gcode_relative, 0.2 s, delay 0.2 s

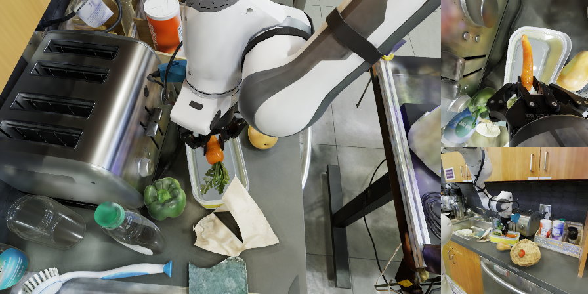R 528 83 52, 3 9 -100, -92 -38 -6, 34. Camera 485 368 609, 4 -46 -89, -100 -8 0

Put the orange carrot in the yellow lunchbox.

G91 G1 X-0.1 Y-0.3 Z0.0 A0.0 B0.0 C0.0 S49.2
